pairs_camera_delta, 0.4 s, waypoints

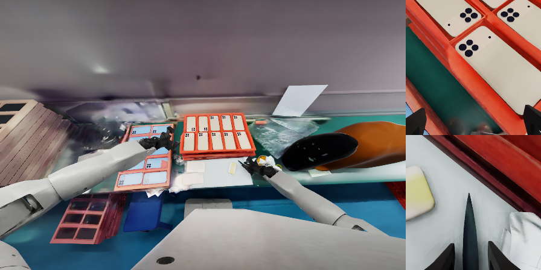R 331 237 911, -49 -5 87, 70 -62 36, 29. L -196 34 785, 44 -10 89, 78 55 -32, 85. Base. Head 0 60. Camera 929, 0 -51 -86

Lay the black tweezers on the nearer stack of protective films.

R: position x=+1 y=+0 z=+0 rotation rx=+0.1 ry=+0.0 rz=+0.0 grip=-29 | L: position x=+0 y=+0 z=+0 rotation rx=+0.0 ry=+0.0 rz=-0.1 grip=+1 | base forward=+0 left=+0 turn_left=+0.0
